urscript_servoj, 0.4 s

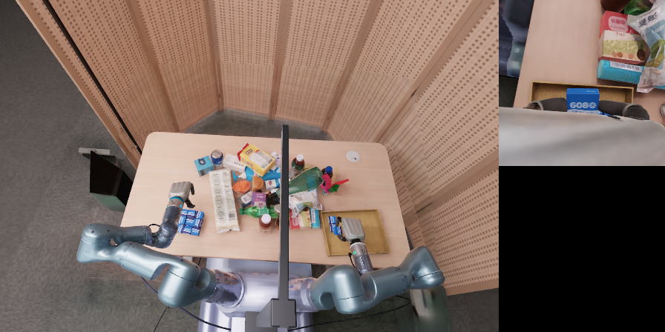R joints 18 -72 -11 -107 -70 82 -18, 294 -331 143, 8 42 -90, 97 18 18, 32, tips -26 95 111, -45 126 133, -46 75 91, -54 66 72, -70 68 55. L joints -22 -57 -29 -127 15 56 54, 361 310 212, 2 -38 -92, 98 20 -6, 51, tips -3 88 124, 12 133 140, 18 75 88, 38 80 89, 57 85 83. Camera -96 35 1308, 51 3 -86, 7 -100 1
servoj([0.3066, -1.2609, -0.1940, -1.8717, -1.2232, 1.4289, -0.3115]) # right
rq_move(173) # right
set_thumb([-0.026, 0.095, 0.111]) # right
set_index([-0.045, 0.126, 0.133]) # right
set_middle([-0.046, 0.075, 0.091]) # right
set_ring([-0.054, 0.066, 0.072]) # right
set_little([-0.070, 0.068, 0.055]) # right
servoj([-0.3860, -0.9903, -0.5102, -2.2185, 0.2688, 0.9850, 0.9472]) # left
rq_move(125) # left
set_thumb([-0.003, 0.088, 0.124]) # left
set_index([0.012, 0.133, 0.140]) # left
set_middle([0.018, 0.075, 0.088]) # left
set_ring([0.038, 0.080, 0.089]) # left
set_little([0.057, 0.085, 0.083]) # left

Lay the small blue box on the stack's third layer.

servoj([0.3664, -1.1552, -0.1481, -1.8650, -1.4263, 1.4286, 0.1490]) # right
rq_move(224) # right
set_thumb([-0.026, 0.094, 0.111]) # right
set_ring([-0.054, 0.066, 0.071]) # right
servoj([-0.8014, -0.8307, -0.6610, -2.2026, -0.5293, 0.8939, 0.8455]) # left
rq_move(108) # left
set_index([0.012, 0.132, 0.140]) # left
